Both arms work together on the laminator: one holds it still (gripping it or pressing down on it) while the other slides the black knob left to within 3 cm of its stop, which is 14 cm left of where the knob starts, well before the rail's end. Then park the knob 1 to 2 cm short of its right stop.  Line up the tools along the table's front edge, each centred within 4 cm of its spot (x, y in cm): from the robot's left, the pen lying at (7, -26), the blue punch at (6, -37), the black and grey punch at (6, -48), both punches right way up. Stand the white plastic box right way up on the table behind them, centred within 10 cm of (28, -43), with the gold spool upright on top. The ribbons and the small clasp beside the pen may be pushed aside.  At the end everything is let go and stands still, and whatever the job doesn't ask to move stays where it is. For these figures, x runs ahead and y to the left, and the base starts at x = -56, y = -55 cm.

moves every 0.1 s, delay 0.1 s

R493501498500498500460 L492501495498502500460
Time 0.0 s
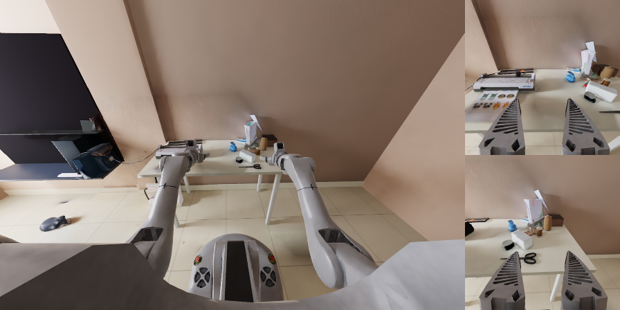C531 R568615439501546589600495501119e556590282 L451610440500543590600499501119e440589283 E500530

R486501496500497500460 L485502489497503501460
R473502492499494500460 L468503479493506502460
R464504488499491500460 L459506470490509502484
R450506483499488500460 L445505464489509503492
R439507479499486500460 L443505462489511504500
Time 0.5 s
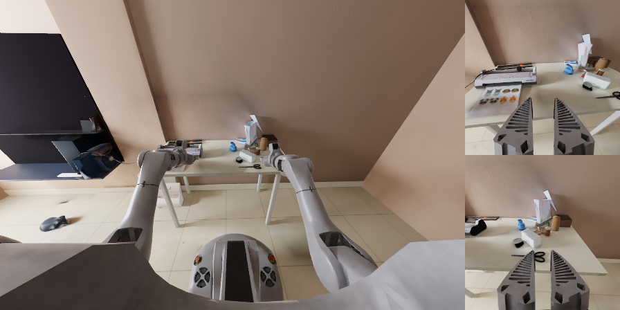C531 R556614435492546589599495511034e556592280 L439612431509552585599499490057e426586281 E500530

R433507478498484501474 L439507460488511504500
R434507478498484501494 L437507460487510504500
R434507478499484500500 L443507465488509504500
R433507477499484500500 L449505470491507504500
R433505478499484500500 L466502481495505503500
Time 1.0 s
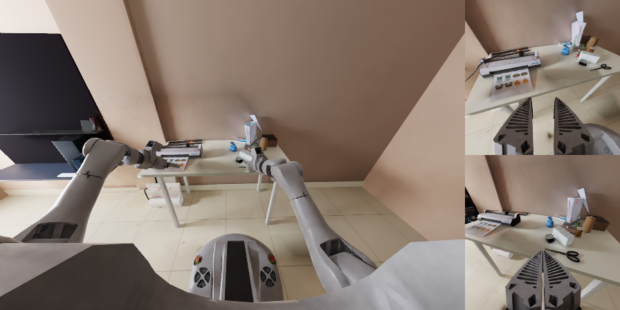C531 R522617425468548582592495538000e557594275 L414615412522569569596499471057e399569275 E500530

R433503479499484500500 L479502488496503502500
R433502481499484501500 L491501495
R434502481499484501500 L496499499
R433502481499484500500
R433501482500484500500
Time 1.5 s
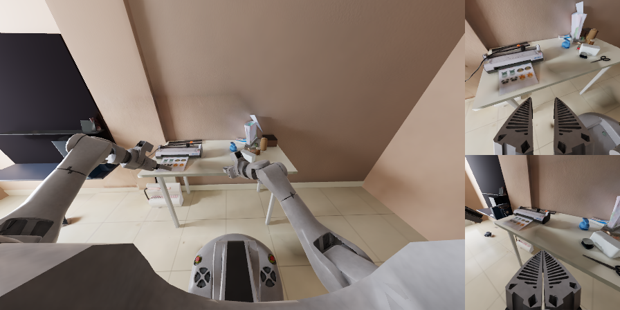C531 R487621413446550568578497563000e556593277 L406615407523572565595500467057e393561273 E500530

R433500482500484501500
R432500482499484501500 Le496495498
R437499483499485501500 Le496494498
R441497485500487501500 L497501500
R459497490500491501500
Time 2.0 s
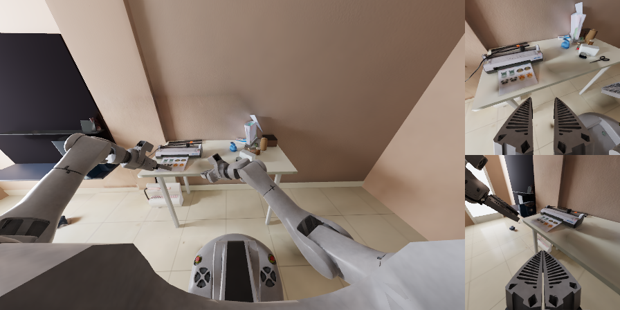C531 R454623402430550550558498582000e551588284 L406615407523572565594500467057e392560272 E500530

R474496494500494501500
R483498496500496500500
R484498496500496500500
R490498498
R495497499
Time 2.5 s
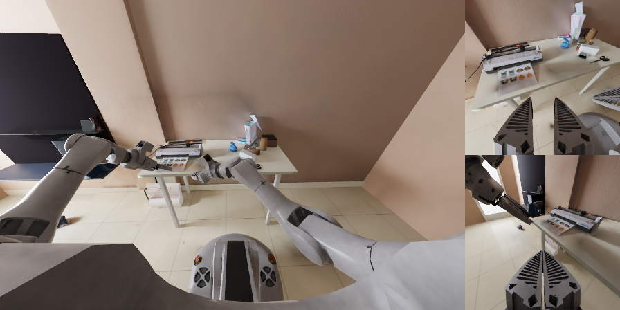C531 R444623399426551544550498587000e547585288 L407615407523572565594500467057e392560272 E500530

R497498499
R497498499
R498498499
R498499498
R498499499
hold
B505500501
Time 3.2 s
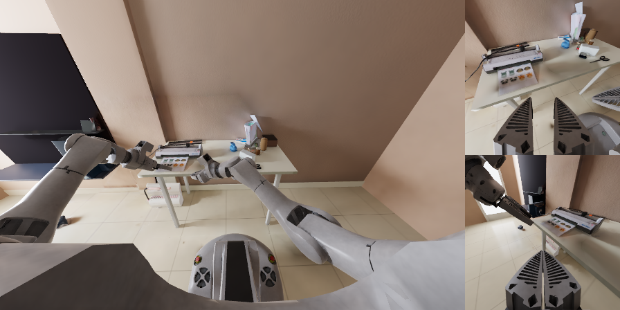C531 R443623399425550543550499587000e547585289 L406615407523572565594500467057e392560272 E500530

B510500501
B514500501
B519500500
B521500500
B522500501
B523500501
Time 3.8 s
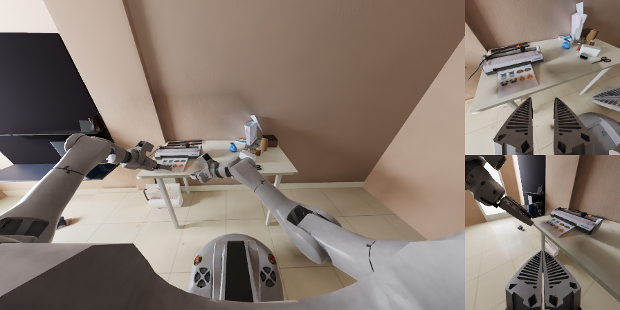C531 R439622402425550543549499587000e543585292 L403615410523572565594500467057e388560275 E500530

B523500501
B522500501
B522500501
B522500501
B522500501
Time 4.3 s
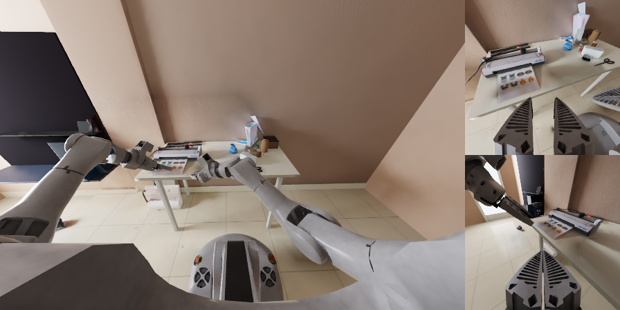C531 R439625401425550543549499587000e544587291 L403617408523572565595500468057e389562273 E500530

B523500501
B523500501
B523500501
B523500501
B522500501
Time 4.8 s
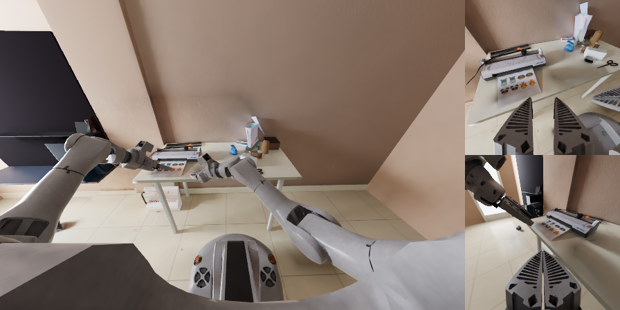C531 R437625400425550544550499587000e541587289 L401617409523572565594500467057e386562273 E500530

B522500501
B522500501
B522500501
B522500501
B523500501
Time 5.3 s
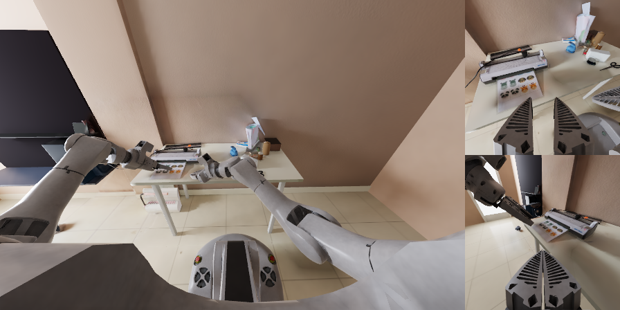C531 R435628399425550543549499587000e540591289 L398621406522572566595500468057e385566271 E500530

B523501501
B523501501
B523501501
B523501501
B522501501
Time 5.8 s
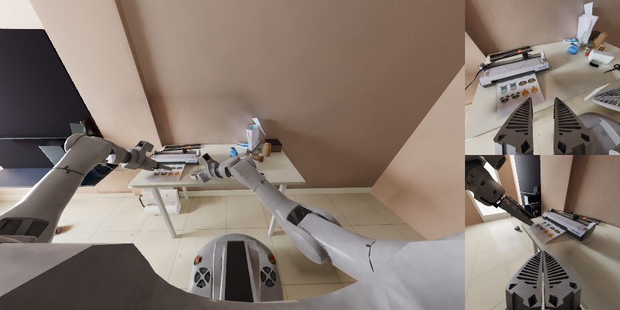C531 R438627404425550543549499587000e544590295 L402620412522572565595500468057e389565277 E500530

B522501501
B522501501
B522501501
B523501501
B523501501
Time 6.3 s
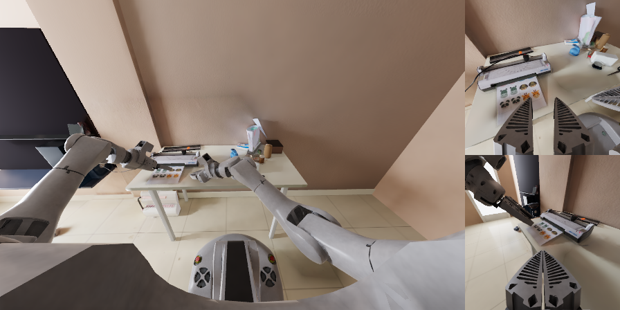C531 R439626401425550543549499587000e543588291 L402618409523572565594500467057e388563274 E500530

B523501501
B523501501
B522501501
B522501500
B522501500
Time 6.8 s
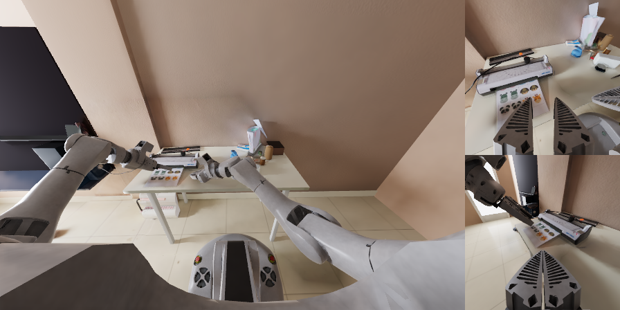C531 R438624400425550543549499587000e543586290 L402616408523572565595500467057e388561273 E500530

B522501501
B522502501
B523502501
B523502501
B523502501
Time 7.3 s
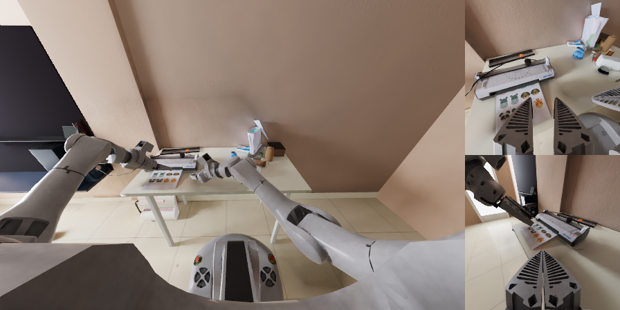C530 R436625404425550543549499587000e541588293 L400618412523572565594500467057e386563277 E500530

B523501501
B523501501
B522501501
B522501501
B522502501
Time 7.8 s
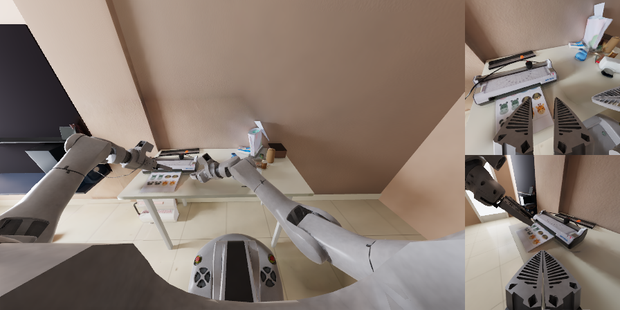C531 R439624398425550543549499587000e544587289 L403617406522572566595500468057e390562271 E500530

B522502501
B522502501
B523502501
B523501501
B523501501
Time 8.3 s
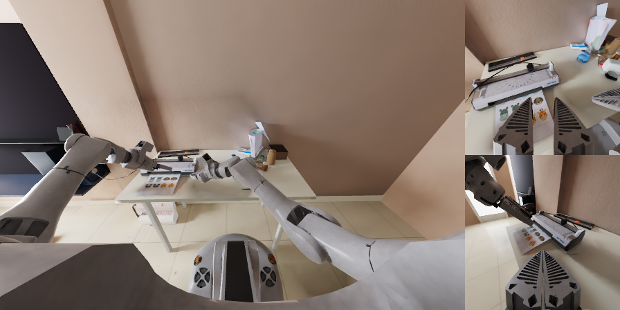C530 R436625401425550543549499587000e541587291 L400618409523572565595500468057e386563273 E500530

B523501501
B523501501
B522501501
B522502501
B522502501
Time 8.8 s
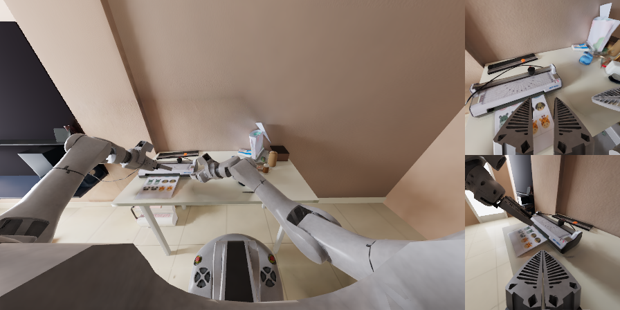C531 R443626401425550542548499588000e549588292 L407618409522572566595500468057e394563273 E500530

B522502501
B523502501
B523501501
B523501501
B523501501
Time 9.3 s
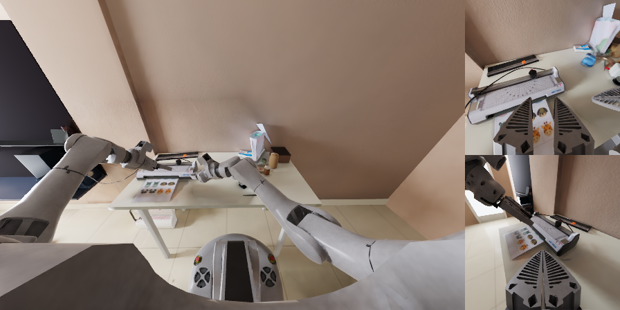C530 R441627403425550543549499587000e545589292 L404619411523572565594500467057e390564275 E500530

B522501501
B522502501
B522502501
B522502501
B523502501
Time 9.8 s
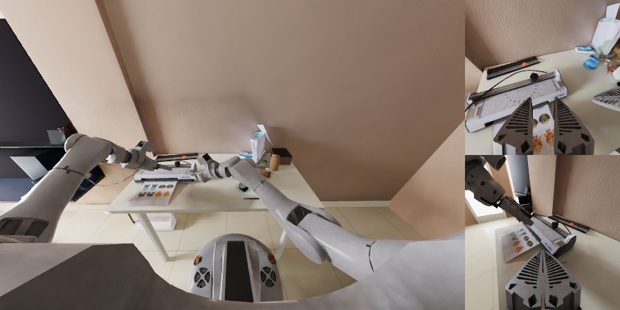C531 R438621400425550543549499587000e544583291 L402613408522572565595500468057e389558273 E500530

B523502501
B523501501
B523501501
B523501500
B522501500
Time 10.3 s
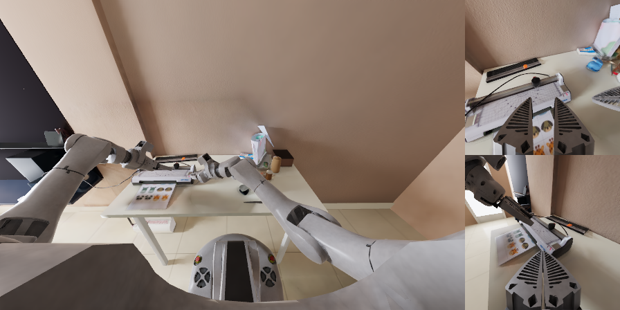C531 R437625401425550543549499587000e542588291 L401618409523572565595500468057e387563273 E500530

B522502501
B522502501
B522502501
B523502501
B523501501
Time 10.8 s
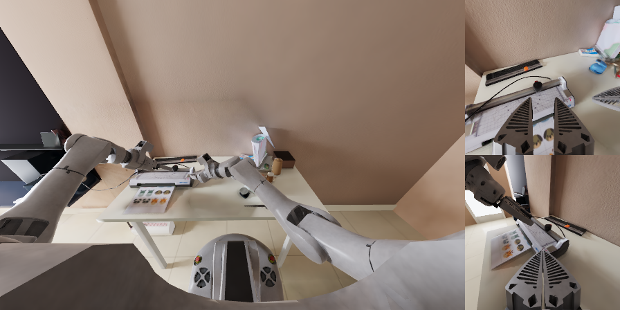C530 R437624401425550543549499587000e542586291 L400617409522572565595500468057e387562273 E500530

B523501501
B523501501
B523502501
B522502501
B522502501
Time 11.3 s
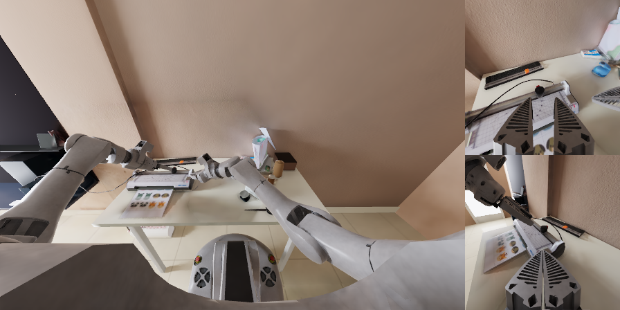C531 R435623398425550543549499587000e540586287 L399616406523572565595500467057e385561270 E500530

B522502501
B522501501
B518501501
B513501500
B508501500
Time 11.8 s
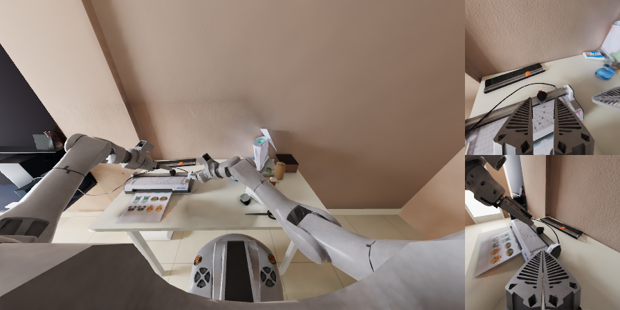C531 R439624399425550542548499588000e545586290 L403616407522572566595500468057e390561271 E500530

hold
hold
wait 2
R489508504 L501509506
R478516508 L502519511
R475520510 L504522515
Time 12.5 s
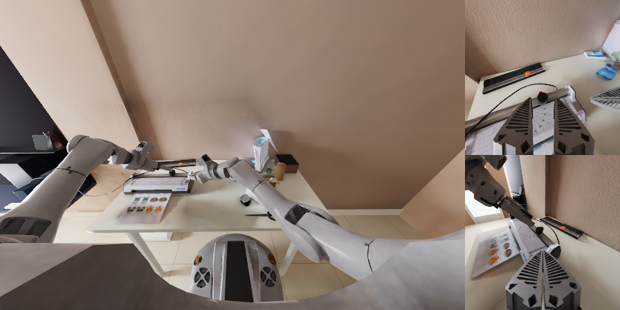C531 R438625398425550543549499587000e542585288 L403618407523572565594500467057e389561271 E500530

R477520510 L505520516
R489517505 L505517516
R500512501 L504514515
R506511500 L502507510
R507515498 L501500505
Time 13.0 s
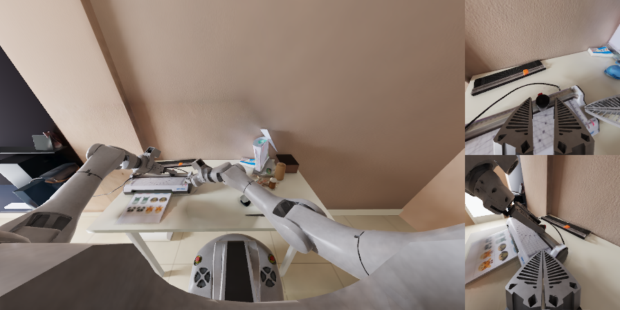C531 R429633401424550543549499587000e535581290 L405629413523573565594500467057e392564277 E500530

R505512498 L500498502
R505509499e506503500
R505509499e506502501
R505509499
R505509499
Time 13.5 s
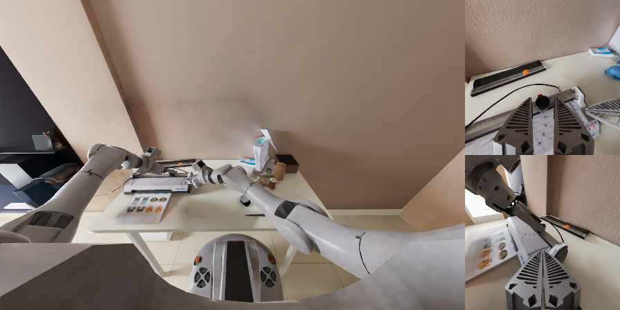C531 R429634401424548544549498587000e537582290 L405629414523572565594500467057e393564278 E500530

R505509499
R505509499
R505509499
R505509499 L488500500500500500484
R505509499 L476501500500500500484
R505509499 L465501500500500500494
R505509499 L461500500
R505509499 L458500499
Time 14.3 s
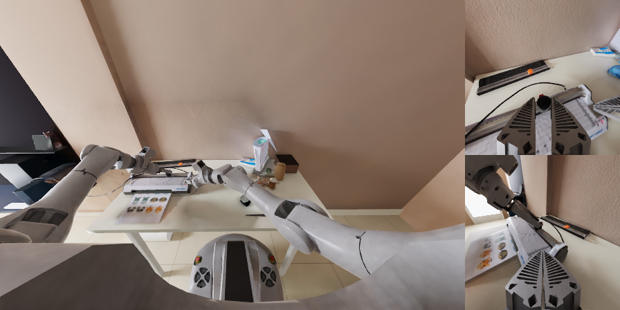C531 R429634401424548543549498587000e537582290 L397629414524572565594499466041e391560278 E500530

R505509499 L458500499
R505509499 L457500499
R505509499 L458499499
R505509499 L465498500
R505510499 L472497500
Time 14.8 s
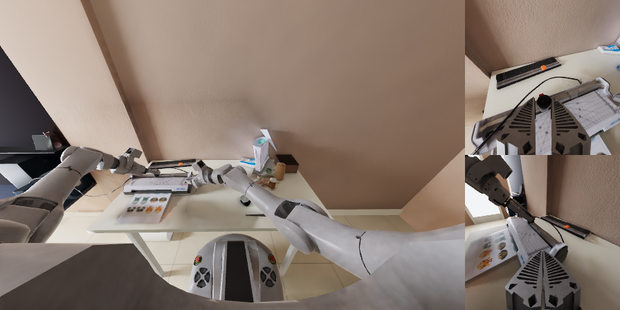C531 R429634401424548543549498587000e537582290 L378630414524572565594499466041e389553281 E500530

R505509499 L484497501
R505509499 L493497501
R505509499 L498499500
R505509499
R505510499
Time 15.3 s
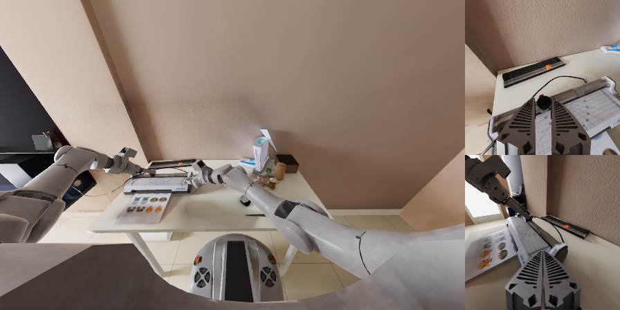C531 R429634401424548543549498587000e537582290 L373629414523572565594499467041e389550284 E500530

R505509499
R505509499
R505509499
R505510499
R505510499
R505509499
R505509499
R505509499 L513500501
R505509499 L526500501
R505509499 L537503499
R505509499 L543504498
R505509499 L545504499
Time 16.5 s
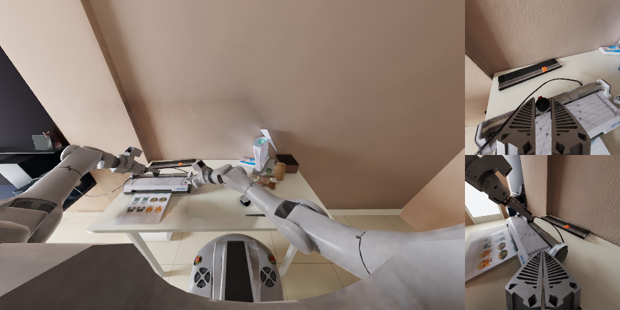C531 R429634401424548543549498587000e537582290 L381628414522572566595501467041e389554280 E500530

R505510499 L545504499
R505509499 L545504499
R505509499 L545503498
R505509499 L545503498
R505509499 L545503499
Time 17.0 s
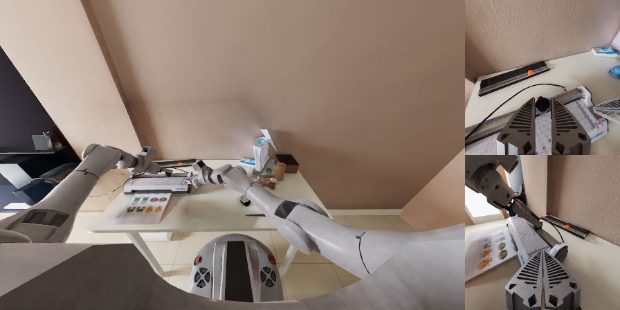C531 R429634401424548543549498587000e537582290 L401628415522572566594501467041e392563278 E500530

R505509499 L545503499
R505509499 L546502499
R505509499 L538502499
R505509499 L529502499
R505509499 L515502498
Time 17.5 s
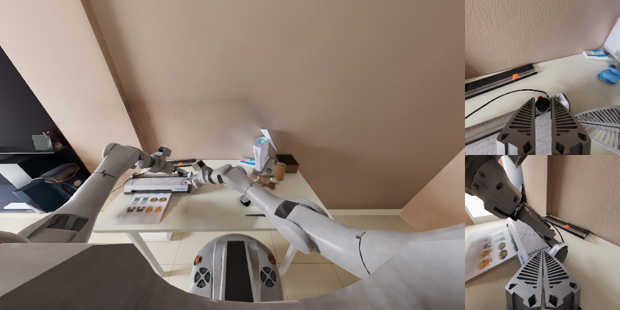C531 R429634401424548543549498587000e537582290 L420628415523572566594500467041e397569279 E500530

R505509499 L507502498
R505509499 L502502498
R505509499 L502502498
R505510499 L502502498
R505509499 L502502499
R505509499 L502502499
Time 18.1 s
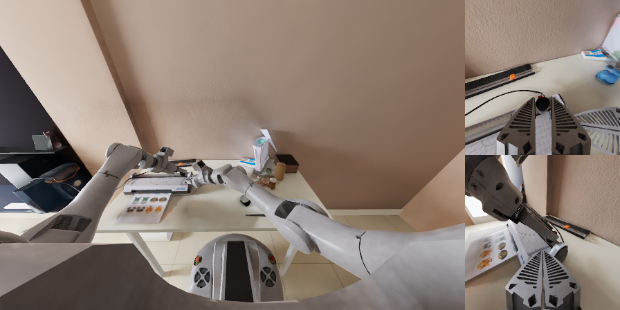C531 R429634401424548543549498587000e537582290 L422628415523572566594500467041e398570279 E500530

R505509499
R505510499
R505509499
R510497496499500499540 L500501500500500500507
R514485494499500499540 L500501500500500500507
R531477490498502498540 L498487495500500500505
R546477486497503497540 L497473490
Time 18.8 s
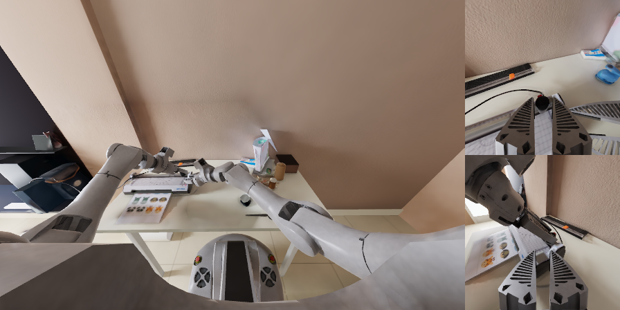C531 R432631400425549543549498587035e539583290 L422629415523572565594500467047e399570279 E500530

R560490484496504496540 L513469480500502500500
R567500484495504495536 L532474472499504501500
R570505483495505494520 L551491469498506501500
R570505484495505494508 L560503471499506500500
R569505483495504494500 L560510470498506502500
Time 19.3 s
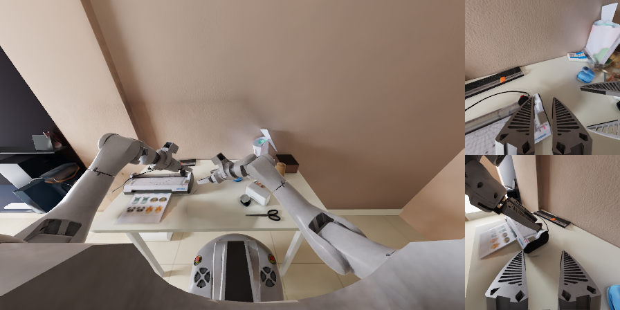C531 R463623393432558545555500583096e558591284 L438618403528573563592499461048e396569276 E500530

R569504484495504494500 L560511470498507503500e495493501
R569504483495505494500 L557509473499507503500
R569504483495505494500 L559505475500506501500
R568504482495504494500 L562505475499506500500
R568503483495504494500 L563506475499507501500e514505516
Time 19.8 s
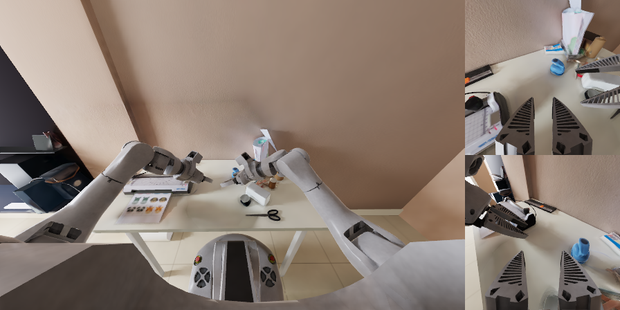C531 R494623387440566546561500579096e574592281 L467624389532576557587500452048e396569277 E500530

R569503483495504494500 L562505476500507501500
R569504483495505494500 L563502478500506500500
R566504483495505494500 L565504476499507500500e526510520
R567504486496505492500e552474490 L562504477499507500500e527508520
R556503493498504493500 L547501486500504499500
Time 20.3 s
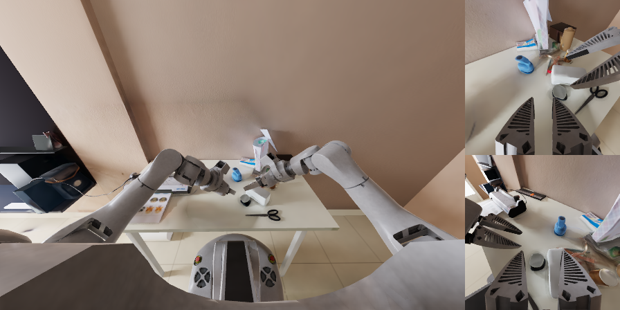C531 R528622379449575543567502575096e597585276 L502630372537579549579500439048e407574286 E500530

R537504493498502496500 L536500491500502499500
R520503493498501498500 L523500495e505493513
R515502495 L516499496499501499500e497486513
R508502496 L501496507
R503502497e506496499 L498497507
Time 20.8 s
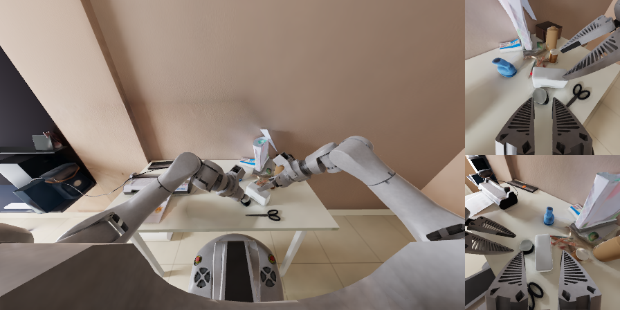C531 R543622377455578544569500572096e607580273 L516632367540579546576499435048e413574292 E500530

R500501498 L499499503
R503502500 L500499503
R501502500 L500499503
L499499503
hold
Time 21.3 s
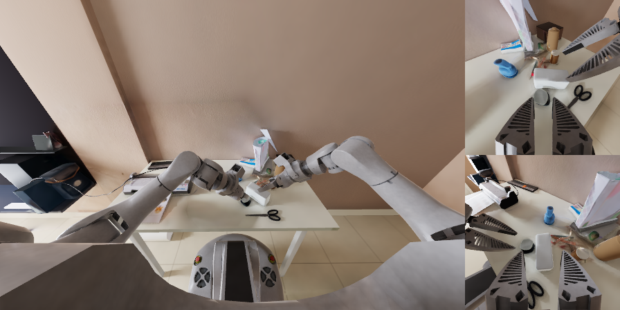C531 R543623376455578543569500572096e608579273 L516631368540579547577500436048e413573293 E500530

hold
hold
hold
L505514507500503500538
L509528514501507500538
L510535517500505500520e497483515
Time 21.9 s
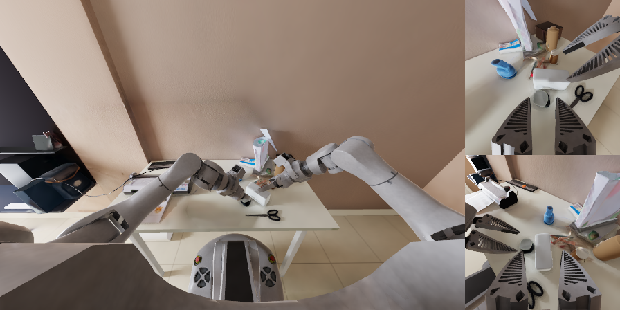C531 R543623377455578543569500572096e608579273 L518635369541579545574499433074e413573294 E500530

L510534520e503486517
L506522521
L505513513
L504506505
L502502501
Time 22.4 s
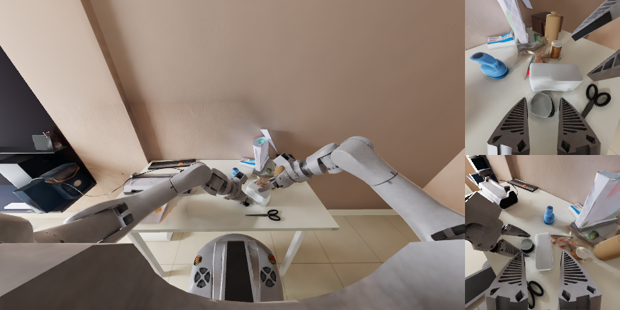C531 R543623376455578543569500572096e608579273 L521648376543579544573499432084e415569299 E500530

hold
hold
hold
L500501500501501500460
L500501500500501500460
L500500500500500500460
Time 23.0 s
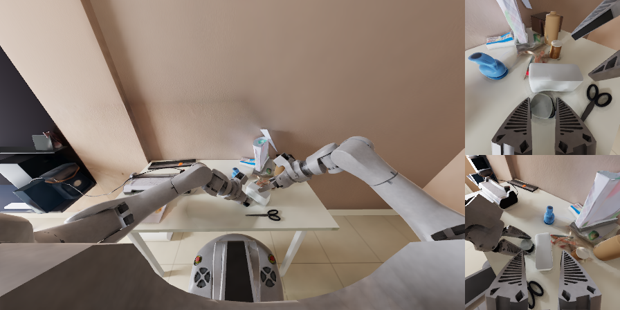C531 R543623376455578543569500572096e608579273 L522648376543579544572499431060e415569299 E500530

L500500500500500500460
L500500500500500500460
L500500499500501500460
L495486497
L489471495
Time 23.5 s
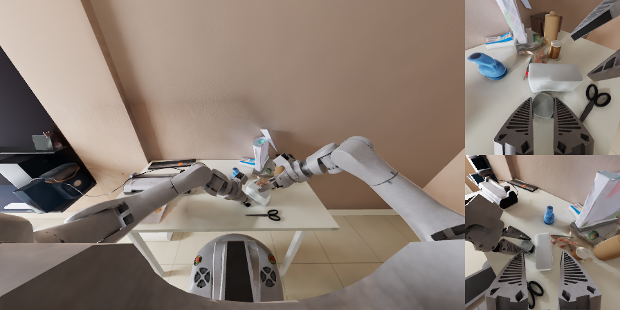C531 R543623376455578543569500572096e608579273 L522647376543579544572499431055e413568298 E500530

L467477482500501501490
L447491468500503501490
L434504459499504502490e438467458
L433507459499503501490e441456453
L447515472
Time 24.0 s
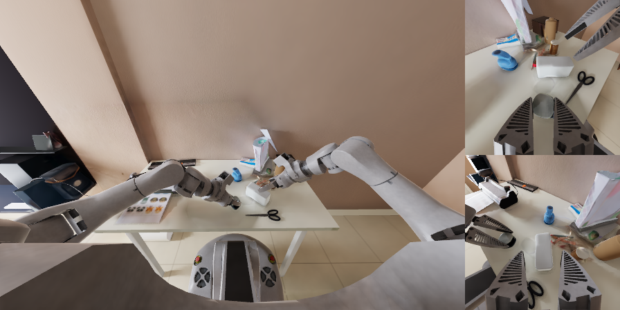C531 R543623376455578543569500572096e608579273 L505639365545578542569499428055e397561288 E500530

L461524481500501501490
L482523488
L493518493
L499509498
L500503500
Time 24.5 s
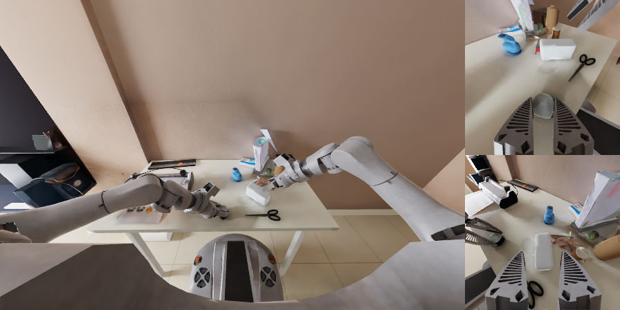C531 R543623376455578543569500572096e608579273 L489647356546579541568499427055e386552276 E500530

hold
hold
R498510504 L500501500500500500520
R495521508500499499500 L500501501500500500520
R492532515 L500501501500500500519
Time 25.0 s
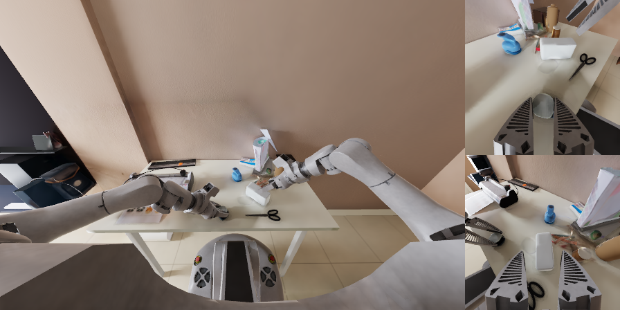C531 R542625376455578543569500573096e608579273 L489648356545579541568499427055e386552276 E500530

R489535521501499499500
R489529520e495500508 L497487497
R491519518e497499508 L494474495
R496510515 L493463505501500500500
R495507511 L494460514502500500500
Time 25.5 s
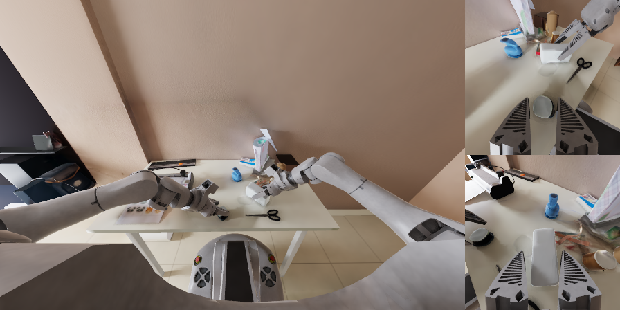C531 R537643382455579541568500574096e605581274 L489641356547578541568498427073e385549276 E500530

R498502508 L498474523
R500499505 L502490526502500500500
R501497505 L503498516e507511508
R502497504 L501499505e503508502
R502497504 L499503498
